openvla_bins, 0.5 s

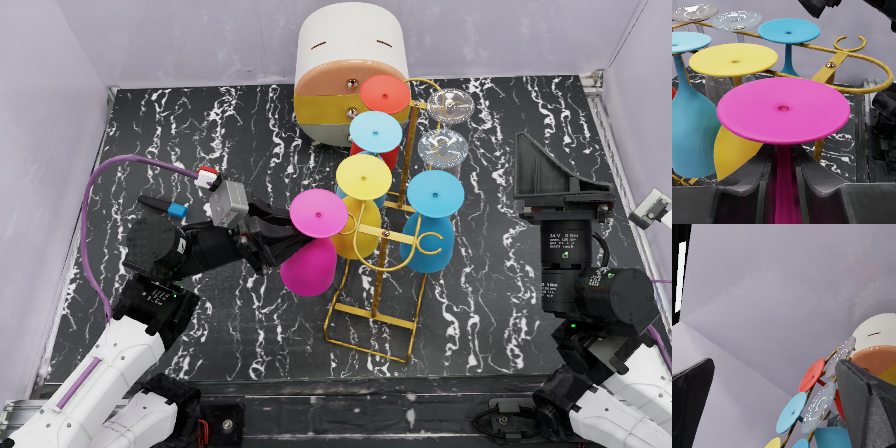R 241 -91 669, 1 -100 7, 42 7 90, 91. L -31 3 732, 94 -33 -2, 27 81 -51, 11. Camera 951, -3 -51 -86

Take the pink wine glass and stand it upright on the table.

128 128 128 128 128 128 255 86 75 90 89 122 75 0
